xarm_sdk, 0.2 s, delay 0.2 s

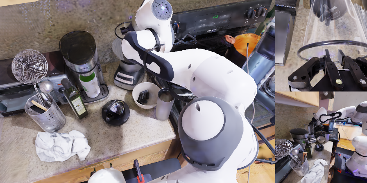R 707 -255 321, 73 11 -68, -14 99 0, 27. Camera -12 -60 832, 57 -18 -80, -31 -95 0
arm.set_servo_cartesian([707.3, -254.9, 321.1, -179.9, 47.3, -171.7])
arm.set_gripper_position(257)

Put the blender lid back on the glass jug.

arm.set_servo_cartesian([640.9, -247.5, 370.9, -179.7, 54.5, -169.3])
arm.set_gripper_position(342)
